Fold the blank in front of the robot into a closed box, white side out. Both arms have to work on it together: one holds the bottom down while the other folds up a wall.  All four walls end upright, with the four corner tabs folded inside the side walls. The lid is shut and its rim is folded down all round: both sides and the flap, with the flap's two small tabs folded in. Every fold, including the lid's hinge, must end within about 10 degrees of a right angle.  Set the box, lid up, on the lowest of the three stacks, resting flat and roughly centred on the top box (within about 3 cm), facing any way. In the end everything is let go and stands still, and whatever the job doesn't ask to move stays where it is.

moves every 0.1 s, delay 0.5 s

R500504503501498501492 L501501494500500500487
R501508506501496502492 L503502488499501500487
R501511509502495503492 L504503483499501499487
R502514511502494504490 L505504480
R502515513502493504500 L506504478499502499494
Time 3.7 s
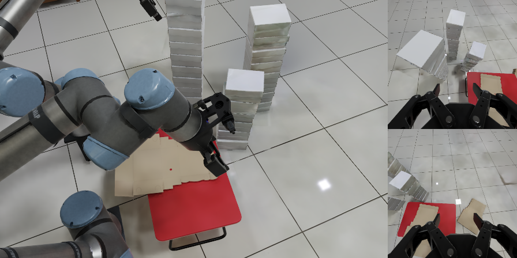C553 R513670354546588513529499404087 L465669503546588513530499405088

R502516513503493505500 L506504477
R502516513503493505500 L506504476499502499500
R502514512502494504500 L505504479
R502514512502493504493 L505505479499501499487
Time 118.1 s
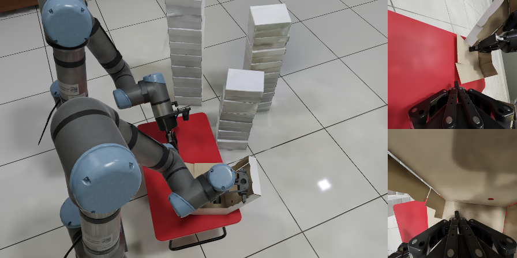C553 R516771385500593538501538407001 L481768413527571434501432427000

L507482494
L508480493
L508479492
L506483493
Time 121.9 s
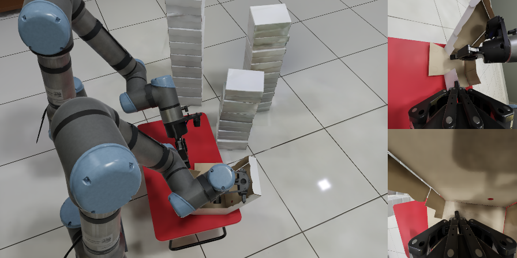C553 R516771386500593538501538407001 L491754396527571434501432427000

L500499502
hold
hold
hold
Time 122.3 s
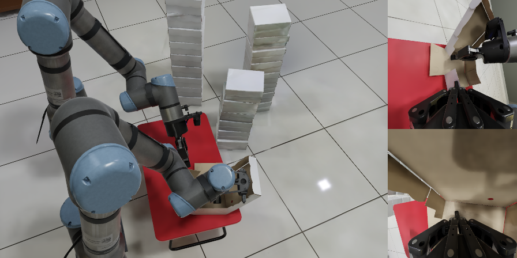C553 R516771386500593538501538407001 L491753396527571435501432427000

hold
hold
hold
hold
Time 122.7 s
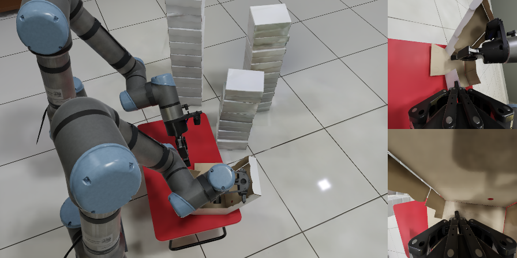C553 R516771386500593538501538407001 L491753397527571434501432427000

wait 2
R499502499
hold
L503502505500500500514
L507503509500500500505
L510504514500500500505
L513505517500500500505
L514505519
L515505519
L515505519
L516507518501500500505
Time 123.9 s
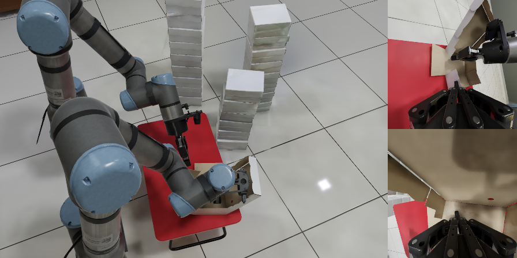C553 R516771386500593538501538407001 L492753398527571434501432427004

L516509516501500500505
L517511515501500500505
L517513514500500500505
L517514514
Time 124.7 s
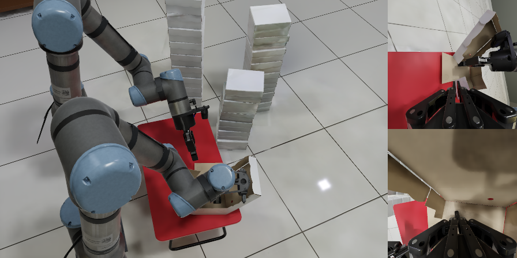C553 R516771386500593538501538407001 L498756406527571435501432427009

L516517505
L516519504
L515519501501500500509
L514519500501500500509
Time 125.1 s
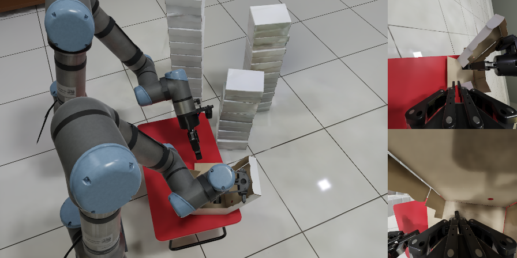C553 R516771386500593538501538407001 L502759409527571435501432427010

L510515493501500500509
L507511487500500500509
R499502499 L504508484
L497502485
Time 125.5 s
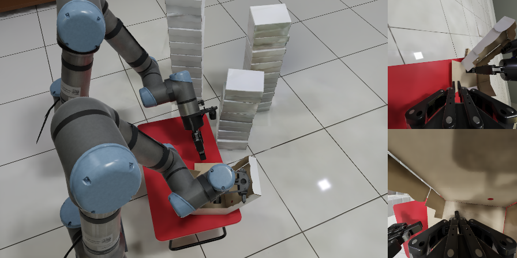C553 R516771386500593538501538407001 L506763411527571435501433426010

L491498488
L486494490
L484492492
L489488492
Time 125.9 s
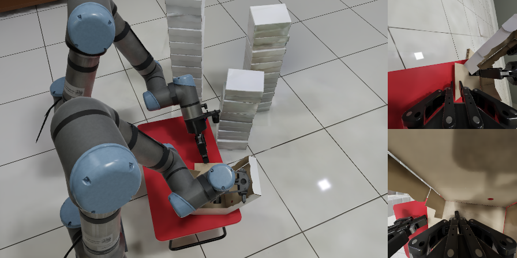C553 R516771386500593538501538407001 L509767410527572436501433426019

L494484491
L498483491
L503483490
L507483489
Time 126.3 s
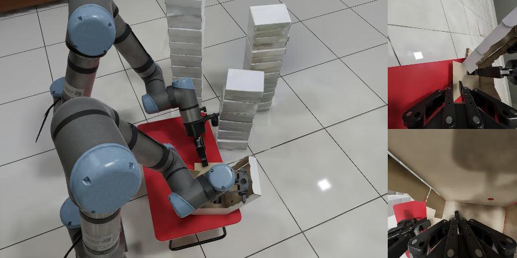C553 R516771386500593538501538407001 L508767407527571435501433426019

L511483488
L511484489
R499502499 L511486488
R499502499 L509488488
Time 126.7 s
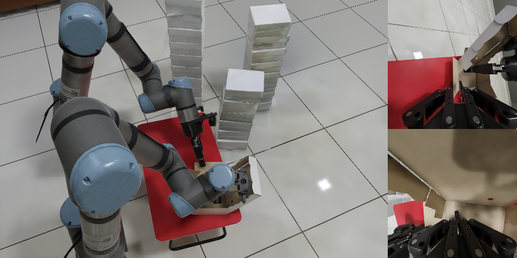C553 R516771386500593538501538407001 L505764404527571435501433426019

L508490487
L507491487
L505493490
L504495490
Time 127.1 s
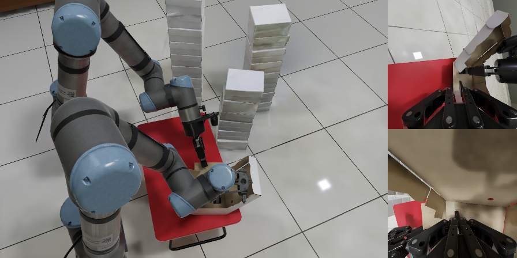C553 R516771386500593538501538407001 L507760402527571435501433426019

L503496491
L502496490
L502497491
L502497491
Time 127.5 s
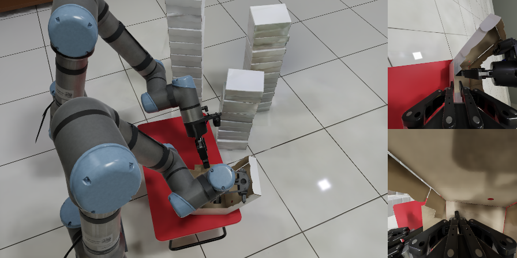C553 R516771386500593538501538407001 L509758399527571435501433426019

L502498492
L501499492
R499502499 L501499493
R499502499 L501499494
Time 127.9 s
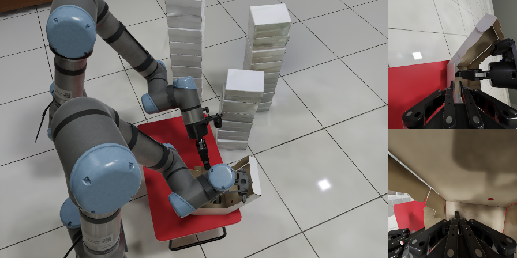C553 R516771386500593538501538407001 L509756396527571435501433426019

L500496500
L499493506
L499493507
L499494507
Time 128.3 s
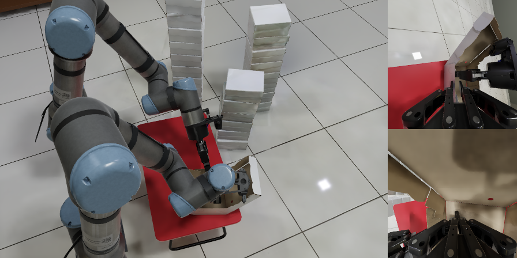C553 R516771386500593538501538407001 L510756394527571435501433426019

L499497504
L499498502
hold
hold
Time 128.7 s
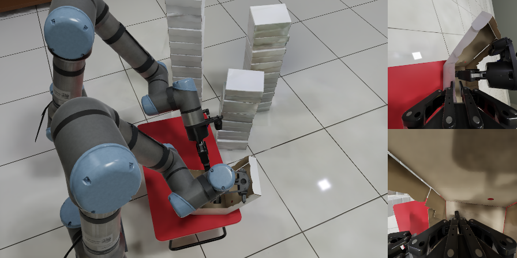C553 R516771386500593538501538407001 L509755394527571435501433426019

hold
hold
R499502499
R499502499
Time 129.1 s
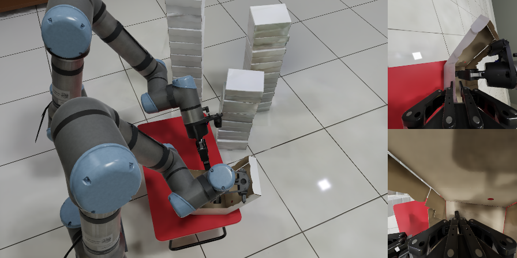C553 R516771386500593538501538407001 L509754395527571435501433426019

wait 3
L495501502
L489502504501500500500
L484502505
L480502507502500499500
R499502499 L478503507
L477503508502499499500
L477503508
L480502507502499499500
L479503505502499499494
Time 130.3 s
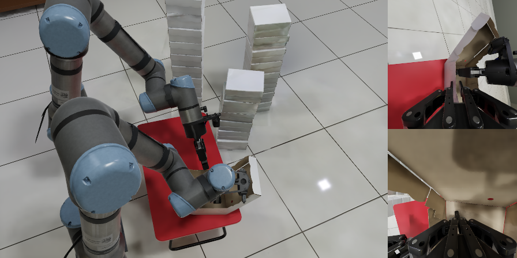C553 R516771386500593538501538407001 L507754396527572436501433426019

L479503503502499498494
L478504501502499498494
L477504500
L476504499
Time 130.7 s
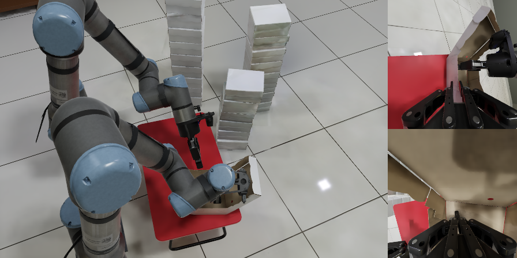C553 R516771386500593538501538407001 L502755398527572437501434425019

L476504499502499499500
L476504499
L479504500
L479504497502499499500
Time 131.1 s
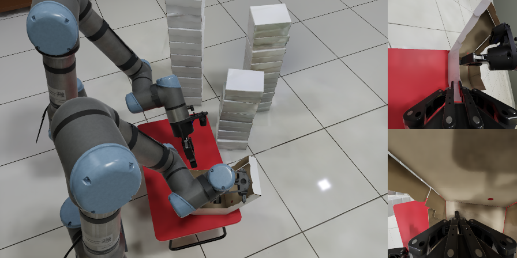C553 R516771386500593538501538407001 L496756398529573438501435424015

R499502499 L480505494
R499502499 L480506491
L480506489502499499500
R499502499 L480506488
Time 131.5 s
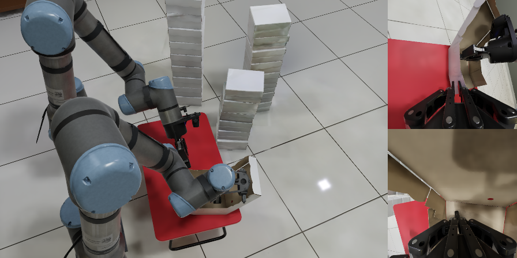C553 R516771386500593538501538407001 L491757398530574439501436423013

L479506488502499499500
L479507488
L482506490502499499500
L484507487502499499494
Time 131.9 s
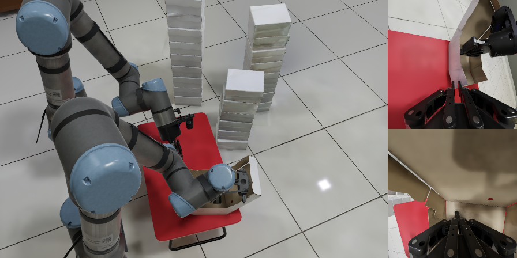C553 R516771386500593538501538407001 L486758397530574440501437422013

L487507485502499499494
L488508482502500499494
L489509481
L489509480502500499500
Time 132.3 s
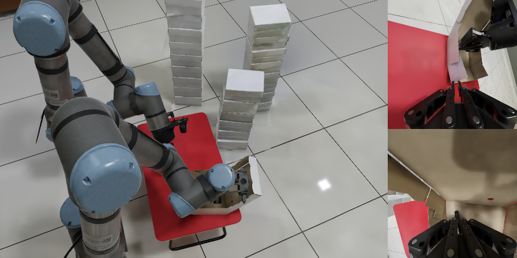C553 R516771386500593538501538407001 L481759394532575442501438421013

R499502499 L490509480
R499502499 L490509479502499499500
R499502499 L491508482
R499502499 L494509482502499499500
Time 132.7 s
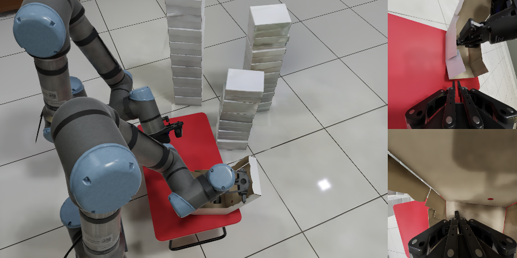C553 R516771386500593538501538407001 L478761391533575443501439420008

L497510482502499498500
L500511481502498498500
R499502499 L503512480503498498500
R499502499 L505513482504498498493
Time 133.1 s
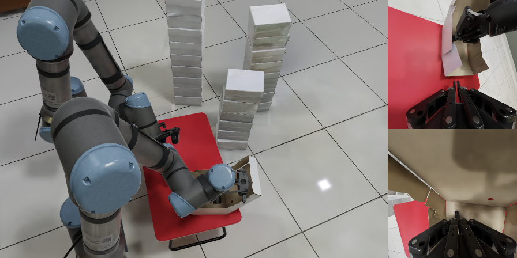C553 R516771386500593538501538407001 L475763386533576444500441420007

R500502500 L507514484505498497493
R500502500 L512512489504498498493
R500502500 L516510493503499498493
L516507496
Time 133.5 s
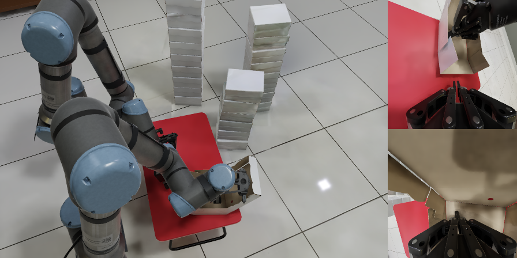C553 R516771386500593538501538407001 L474765381535576446501442419007

L513499498
L510492498
L509487498
L509482499
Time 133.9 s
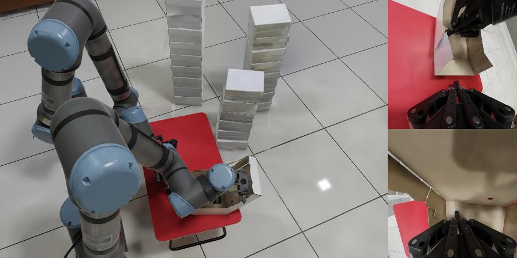C553 R516771385500593537501537407001 L476768378537578449501445417002

L507485499
L509484500
L511484500
L510488500
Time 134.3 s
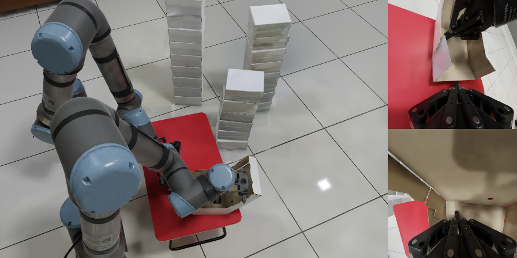C553 R516771386500593537501537407001 L479769377538578450501446416000

R499502499 L513488500
R499502499 L515488500
L517489500
L517489500
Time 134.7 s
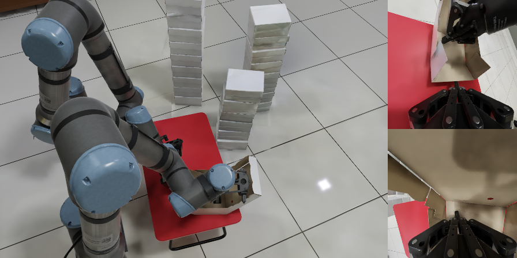C553 R516771386500593538501538407001 L480765377538578450501446416000

L516491500
L516493500
L515494500
L514496500
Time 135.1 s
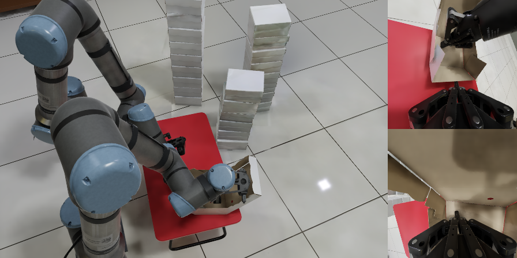C553 R516771386500593538501538407001 L484762377538578450501446416000

L512496500
L511497500
L510498500
L510499500
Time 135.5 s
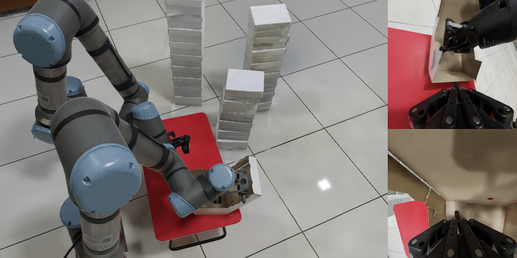C553 R516771386500593538501538407001 L487760377538578450501446416000

L509500500
L508500500
L508500500
L506500501
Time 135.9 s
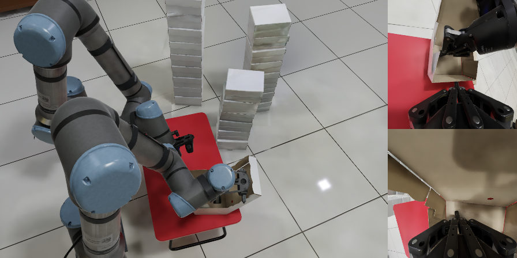C553 R516771386500593538501538407001 L490759377538578450501446416000

L506500501
L505500501
L505500500
L505501500
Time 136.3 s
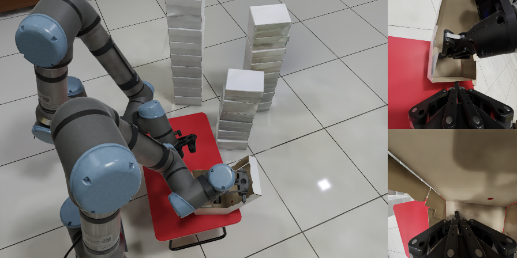C553 R516771386500593538501538407001 L492758377538578450501446416000

L505501500
L501499500
L497496500
L497496500
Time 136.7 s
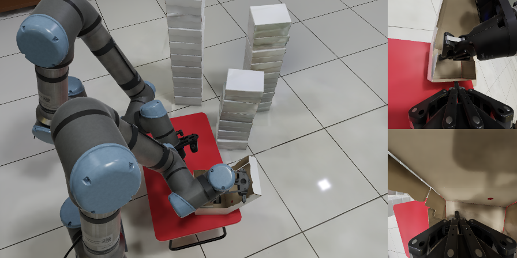C553 R516771386500593538501538407001 L494758377538578450501446416000

L497496500
L498498500
hold
hold
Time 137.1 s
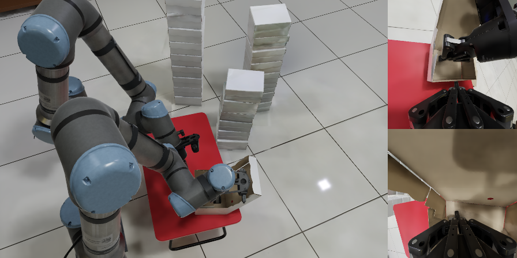C553 R516771386500593538501538407001 L495758377538578450501446416000

hold
hold
hold
hold
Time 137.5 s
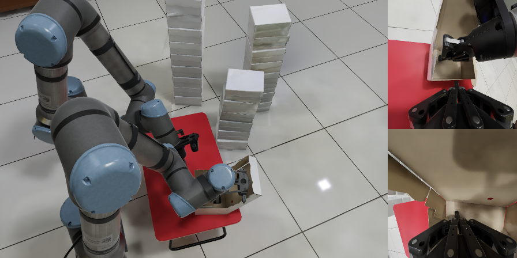C553 R516771386500593538501538407001 L494757377538578450501446416000

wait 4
R499497499
R498492499
R497486499
R496480499
R497476500
R497474500
R498480500
R498480500
R498479500
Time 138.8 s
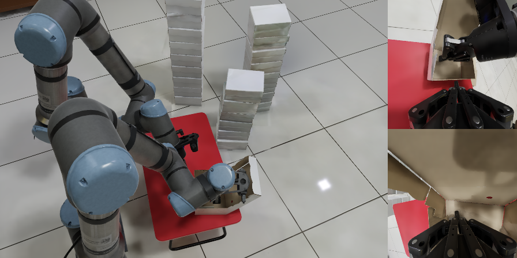C553 R515770385499593537501537407001 L494757377538578450501446416000

R498477500
R497475501
R497474501
R497474500
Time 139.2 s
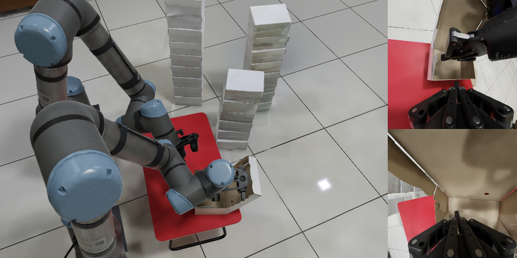C553 R514765385499593537501537407001 L494757377538578450501446416000

R497473500
R498479500
R498481496 L499498501
R498483491 L499496501
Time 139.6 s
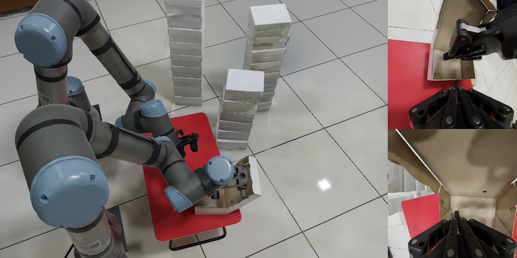C553 R513761385499593537501537407001 L494757377538578450501446416000

R498484487 L498494502
R498483484 L498493503
R497483482 L497492503
R497484483 L497492503
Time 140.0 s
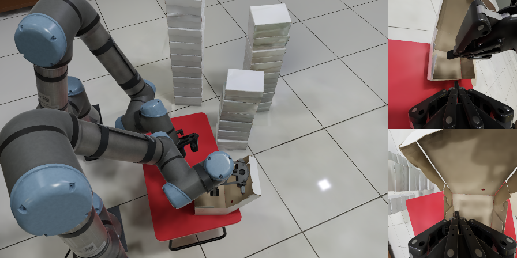C553 R512754385499593537501537407001 L494757377538578450501446416000

R499486481503499500500 L498492504501500500500
R500488480506499501500 L499493505502499500500
R502490479508498501500 L499493506503499499500
R503491478509498502500 L500494506504499499500
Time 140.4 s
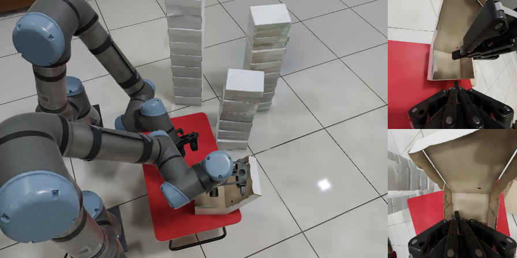C553 R512751382499593537501537407001 L494756377538578450501446416000

R503492478509498502500 L500493506505500499500
R503493478509498502500 L500494506505500499500
R505495478510498502500 L501494506506500498500
R506496478510497503500 L501494507507499498500
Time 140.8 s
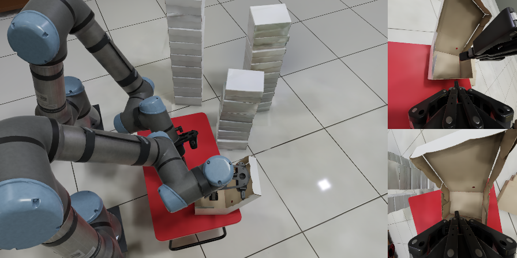C553 R511748377499592539501539408001 L493754378538578450501446416000

R508497478510497503500 L502495507507499498500
R508498477510497503500 L502495507508499498500
R509499477510497503500 L503495508508499498500
R509499478510497503500 L503495508508500498500
